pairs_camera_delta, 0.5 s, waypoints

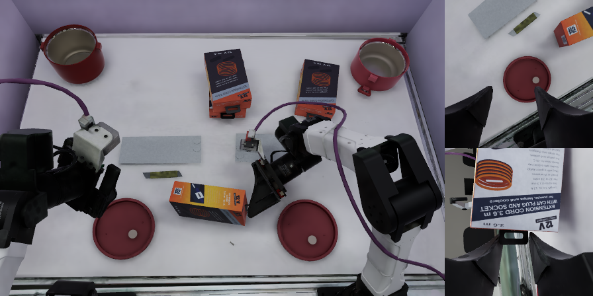R 64 139 786, -84 54 3, 9 8 99, 36. L -239 73 682, 33 -15 93, 84 50 -21, 62. Camera 854, 2 -42 -91

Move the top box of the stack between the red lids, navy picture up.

R: position x=-6 y=+5 z=+18 rotation rx=+1.2 ry=-5.4 rz=+2.8 grip=-7 | L: position x=+0 y=+0 z=+0 rotation rx=+0.1 ry=+0.5 rz=-0.1 grip=+1
